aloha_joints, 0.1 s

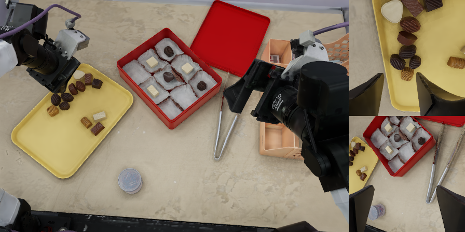R joints 18 57 60 -35 -5 28, 282 -177 263, 76 34 -56, 8 -90 -43, 87. L joints -3 102 76 -45 4 32, 370 294 90, 30 -9 -95, -56 -82 -10, 48. Camera -3 -43 808, 38 2 -92, 7 -100 1
[-0.052, 1.773, 1.323, -0.791, 0.072, 0.550, 0.55, 0.316, 1.000, 1.044, -0.616, -0.085, 0.493, 1.00]

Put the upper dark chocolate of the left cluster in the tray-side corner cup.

[-0.050, 1.812, 1.276, -0.723, 0.105, 0.567, 0.55, 0.316, 1.000, 1.044, -0.616, -0.085, 0.493, 1.00]
